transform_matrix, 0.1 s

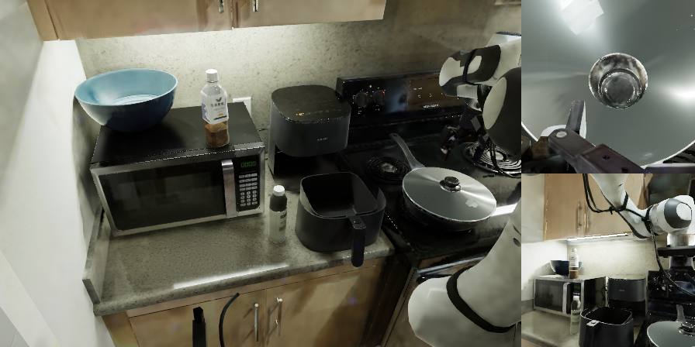R 487 -325 214, 1 0 -100, 20 98 0, 88. Camera -192 411 770, 79 -18 -59, -22 -97 0
matrix: -0.981 0.196 0.007 0.487 0.196 0.981 -0.001 -0.325 -0.007 0.000 -1.000 0.214; gripper: 0.088

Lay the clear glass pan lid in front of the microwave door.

matrix: -0.979 0.204 0.006 0.492 0.204 0.979 -0.002 -0.331 -0.006 -0.001 -1.000 0.200
